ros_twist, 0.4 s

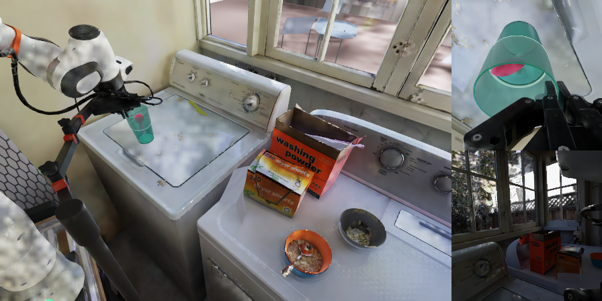R 354 373 180, 14 34 -93, -96 28 -4, 5. Camera 235 -459 685, 41 62 -67, 83 -56 0

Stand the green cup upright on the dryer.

twist: {linear: {x: 0.001, y: 0.000, z: 0.006}, angular: {x: 0.00, y: 0.00, z: 0.00}}
gripper: {position: 0.000}
